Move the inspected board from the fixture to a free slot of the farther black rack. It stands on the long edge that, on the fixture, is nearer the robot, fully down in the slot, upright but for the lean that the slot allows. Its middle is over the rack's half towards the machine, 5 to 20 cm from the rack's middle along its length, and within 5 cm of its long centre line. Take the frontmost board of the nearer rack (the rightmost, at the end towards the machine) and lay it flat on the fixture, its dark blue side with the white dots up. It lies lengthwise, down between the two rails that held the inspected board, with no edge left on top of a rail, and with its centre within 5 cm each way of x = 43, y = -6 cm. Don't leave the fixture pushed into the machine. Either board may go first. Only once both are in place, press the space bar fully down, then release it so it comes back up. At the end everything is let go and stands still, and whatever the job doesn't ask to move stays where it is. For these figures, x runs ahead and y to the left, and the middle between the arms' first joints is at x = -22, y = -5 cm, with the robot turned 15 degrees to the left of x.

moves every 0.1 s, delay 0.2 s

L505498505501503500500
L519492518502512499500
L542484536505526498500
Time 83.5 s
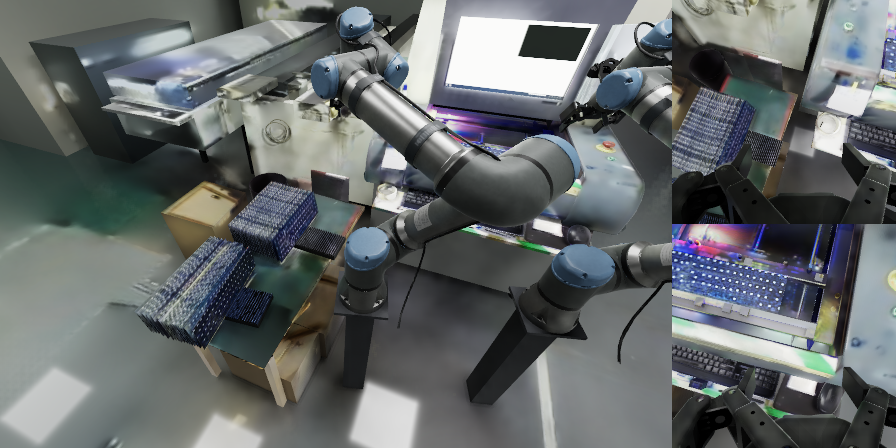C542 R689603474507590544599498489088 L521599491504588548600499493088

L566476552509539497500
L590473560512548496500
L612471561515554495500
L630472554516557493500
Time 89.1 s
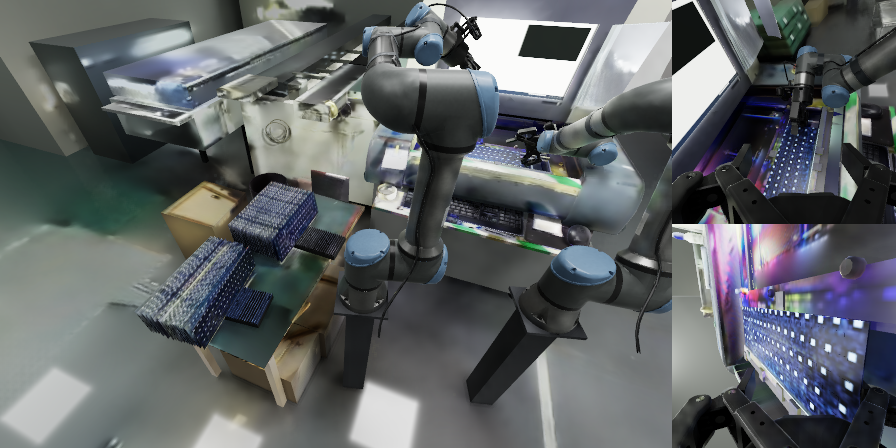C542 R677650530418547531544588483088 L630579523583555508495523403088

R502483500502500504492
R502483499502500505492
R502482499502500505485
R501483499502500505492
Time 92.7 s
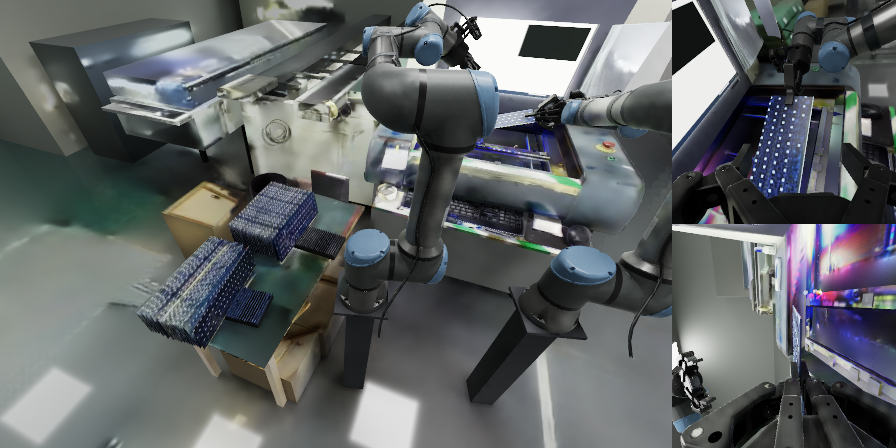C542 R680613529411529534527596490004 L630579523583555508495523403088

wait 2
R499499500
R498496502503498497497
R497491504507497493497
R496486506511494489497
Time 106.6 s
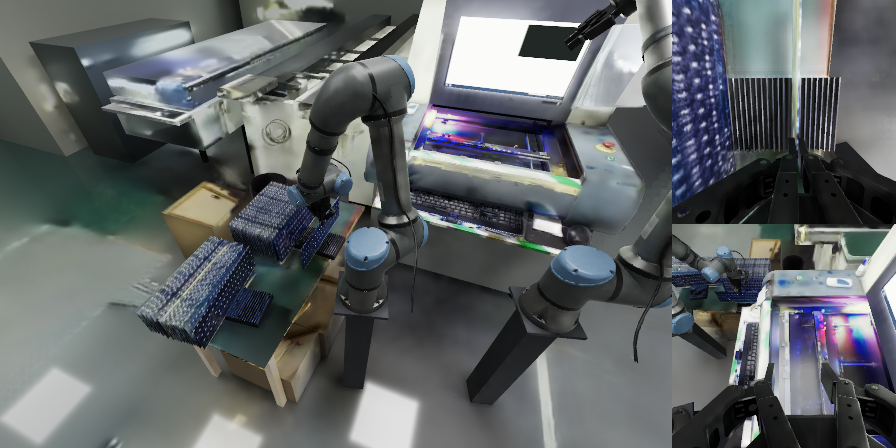C542 R679553512443579522536500593050 L492718494500600500593500462004

L500503500
L500501500500500500514
L500500500500500500511
L500499500500500500511
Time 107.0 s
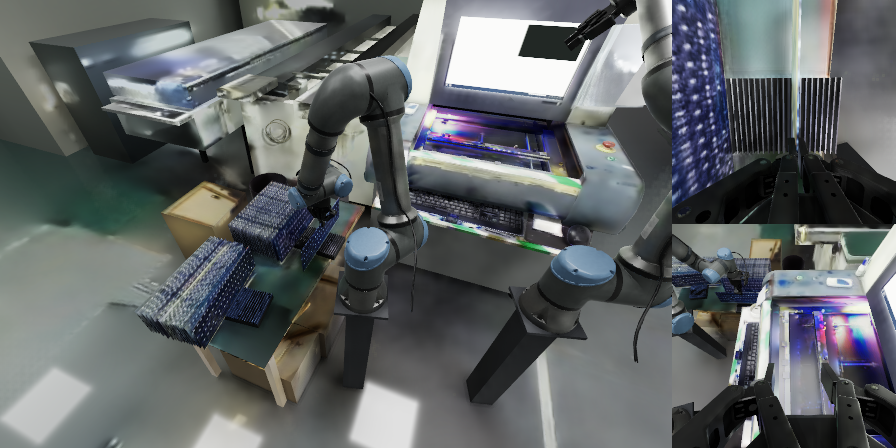C542 R679553512443579522536500593050 L492720494500600500593500462004

hold
L500493500
L500488500
L500483501
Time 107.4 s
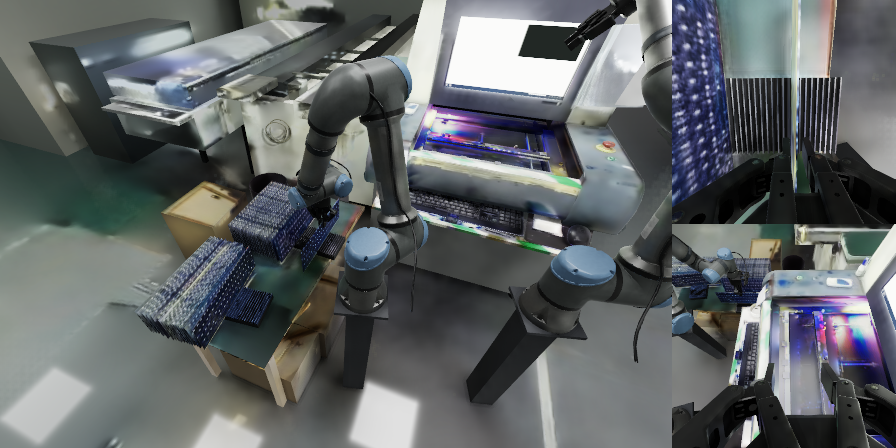C542 R679553512443579522536500593050 L492719494500600500593500462014

L499483501
L499482501500500501505
L499482501500499501505
L499482501500499500507
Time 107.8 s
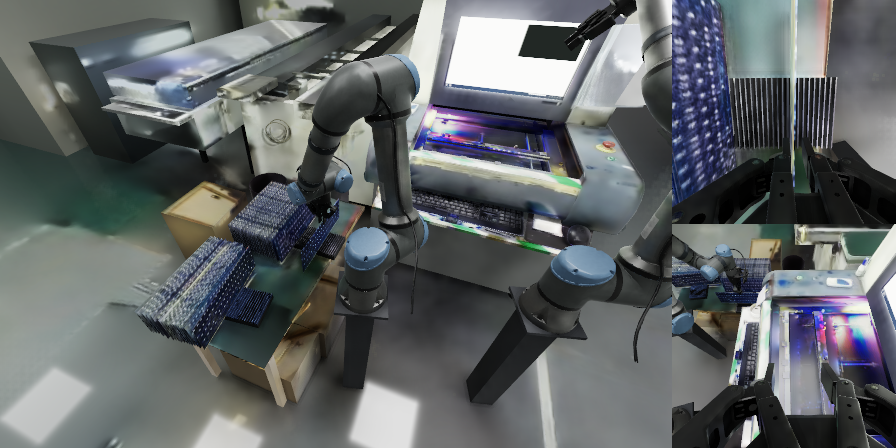C542 R679553512443579522536500593050 L492713494500600500592500462014

L499483501
L500489501
L499495501
hold
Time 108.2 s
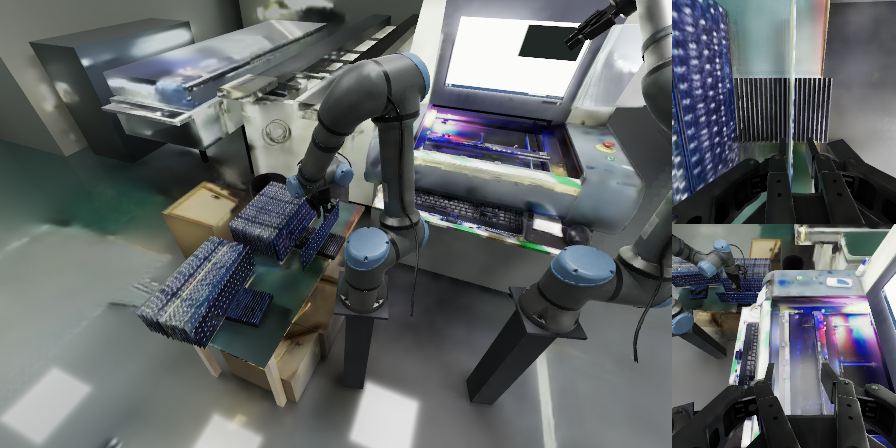C542 R679553512443579522536500593050 L492708494501600500593499463021

hold
R507512509500500502500
R528546530500499506500
R558592550501498511500
R583629554504498515500
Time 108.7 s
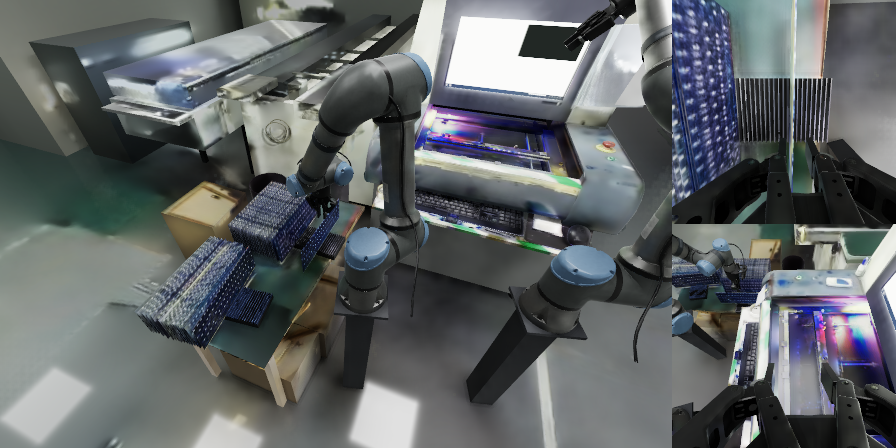C542 R682558515441577522535501594050 L492708495500600500593500463021

R559592533504499511500
R560592519505501511500
R556587509506502510500
R559591505506503511500
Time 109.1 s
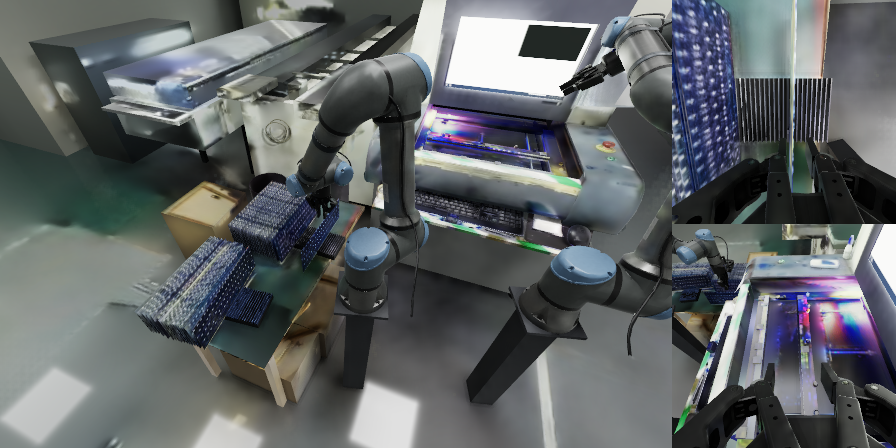C542 R704593530430567524534502594050 L492708495500600500593500463021

R526542500504501505500
R506510500
hold
hold
